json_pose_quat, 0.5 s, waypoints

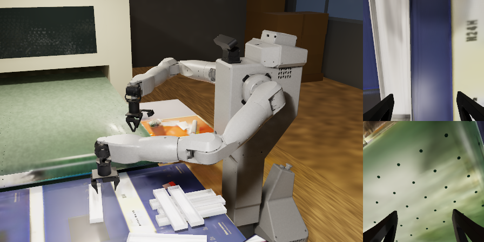R 525 -251 193, 0 0 -100, 48 88 0, 62. L 742 167 86, -3 -14 -99, -100 6 2, 71. Base. Camera 888 1659 936, -29 -89 -34, -95 31 0
{"right": {"position": [0.525, -0.251, 0.193], "rotation": [0.002, -0.246, -0.969, 0.000], "gripper": 0.062}, "left": {"position": [0.742, 0.167, 0.086], "rotation": [0.059, 0.684, -0.726, 0.043], "gripper": 0.071}, "base": [0.000, 0.000, 0.000]}

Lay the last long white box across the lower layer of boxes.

{"right": {"gripper": 0.061}, "left": {"position": [0.776, 0.146, 0.091], "rotation": [0.045, 0.683, -0.728, 0.035], "gripper": 0.072}, "base": [0.000, 0.000, -0.002]}
